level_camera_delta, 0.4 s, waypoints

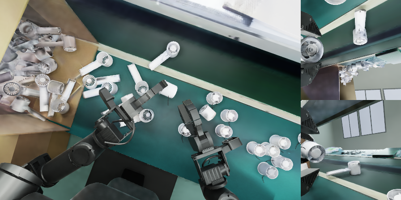R 116 609 34, -37 12 92, -6 99 -15, 73. L 34 608 98, 72 38 58, 35 -92 18, 56. Camera 758, -1 100 8, 100 1 0

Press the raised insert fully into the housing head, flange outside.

R492521495515480474501 L484498492509500522459
